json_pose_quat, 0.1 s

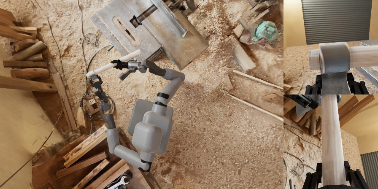R 418 -403 255, 92 9 -37, 37 -44 82, 39. L 545 -273 221, 61 -79 9, -79 -61 3, 46. Camera 131 -154 1514, 1 -6 -100, -97 -26 0
{"right": {"position": [0.418, -0.403, 0.255], "rotation": [0.264, 0.688, 0.460, 0.495], "gripper": 0.039}, "left": {"position": [0.545, -0.273, 0.221], "rotation": [0.334, 0.611, -0.287, 0.658], "gripper": 0.046}}

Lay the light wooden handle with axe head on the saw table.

{"right": {"rotation": [0.264, 0.688, 0.461, 0.495], "gripper": 0.000}, "left": {"position": [0.533, -0.284, 0.219], "rotation": [0.335, 0.613, -0.287, 0.656], "gripper": 0.001}}
